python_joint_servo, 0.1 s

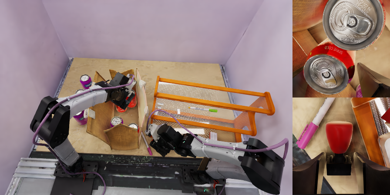R joints 58 69 23 -10 -1 -3, 129 -94 18, 28 48 -83, 87 -49 1, 45. L joints -31 98 69 -32 -10 5, 349 135 90, 49 -10 -87, -50 -85 -19, 74. Camera -127 -15 860, 55 0 -83, 4 -100 2
right.servo_j([1.014, 1.206, 0.409, -0.176, -0.012, -0.049])
right.gripper.move(0.045)
left.servo_j([-0.538, 1.707, 1.199, -0.554, -0.176, 0.084])
left.gripper.move(0.074)

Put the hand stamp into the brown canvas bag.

right.servo_j([1.018, 1.225, 0.410, -0.113, -0.013, -0.054])
left.servo_j([-0.532, 1.741, 1.193, -0.492, -0.170, 0.091])
